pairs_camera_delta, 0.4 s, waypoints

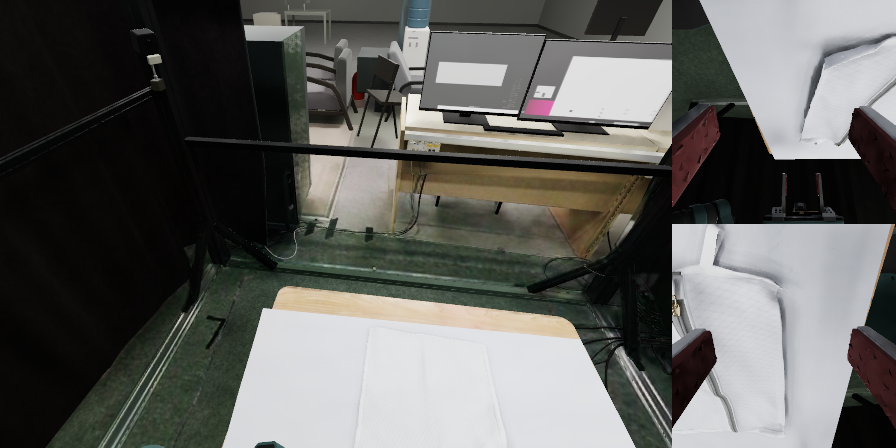R 281 451 426, -20 75 63, -17 61 -77, 62. L -20 438 431, 61 68 42, 17 -62 77, 61. Base. Head 0 38. Camera 714, 0 -78 -62

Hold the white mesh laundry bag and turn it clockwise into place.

R: position x=+0 y=+0 z=+0 rotation rx=+0.0 ry=-0.1 rz=-0.1 grip=-2 | L: position x=+0 y=+0 z=+0 rotation rx=+0.1 ry=+0.0 rz=+0.0 grip=-2 | base forward=+19 left=-4 turn_left=+0.2
